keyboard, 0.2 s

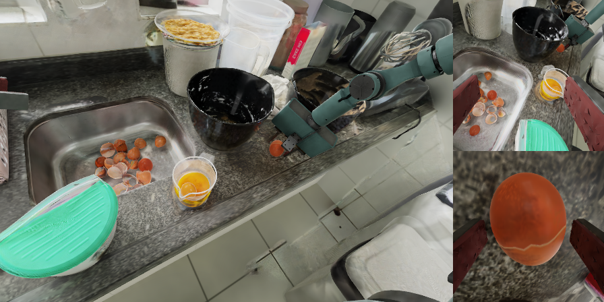R 245 464 418, -22 95 21, -81 -30 51, 57. L -227 194 208, 62 48 62, 77 -22 -60, 56. Base. Head -26 55. Camera 493, 14 77 62, 98 -18 0

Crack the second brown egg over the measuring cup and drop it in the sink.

R> d1 f1 w3 k1 q7 l2 x6 L> x1
